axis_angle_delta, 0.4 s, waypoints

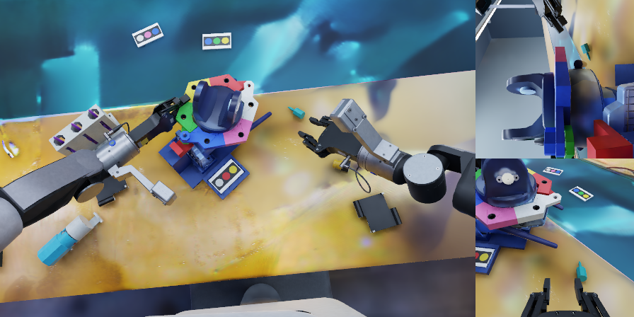R 400 -149 86, 59 60 -54, 71 -71 -1, 32. L 477 111 120, 58 -81 -11, -5 10 -99, 14. Camera 151 -13 854, 25 3 -97, -9 -99 -6

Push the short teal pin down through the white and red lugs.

right position: 3.1 -2.5 -4.5; rotation: -0.11 0.43 -0.90 2.2; gripper: 3.2
left position: 0.0 0.0 0.0; rotation: 0.78 -0.49 0.38 0.1; gripper: 0.0
